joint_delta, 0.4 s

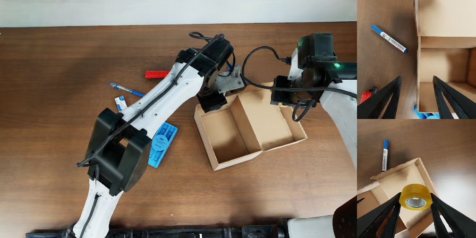R joints -3 94 76 -55 3 9, 366 -274 166, 31 -7 -95, -20 -98 1, 54. L joints -38 131 115 -57 11 34, 390 -91 107, 10 -33 -94, -96 -29 0, 57. Camera 70 29 791, 35 -2 -94, -2 -100 1

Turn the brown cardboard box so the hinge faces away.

R500500500500500500485 L502510454543503502499
